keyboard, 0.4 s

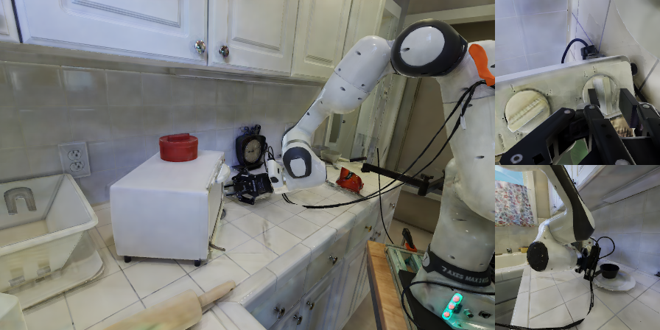R -45 370 810, -92 33 21, 29 94 -20, 27. Camera 435, 2 31 95, 100 -6 0

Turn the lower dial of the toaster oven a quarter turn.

> d41 r28 s11 z25
